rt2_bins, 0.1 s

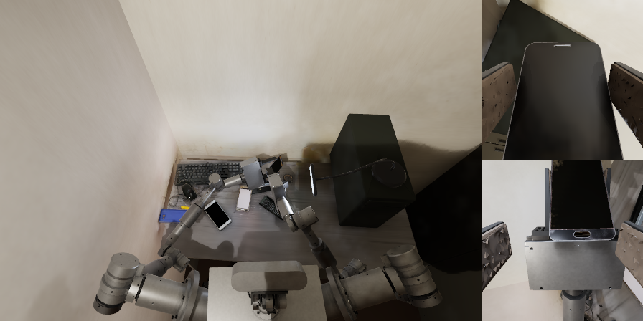R 461 -76 229, 89 13 -45, -41 -22 -88, 77. L 560 -108 170, 32 -94 10, 40 23 89, 66. Camera -84 43 1230, 54 1 -84, -2 -100 -3

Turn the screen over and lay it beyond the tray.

0 128 128 128 128 128 128 0 127 124 123 138 115 126 74
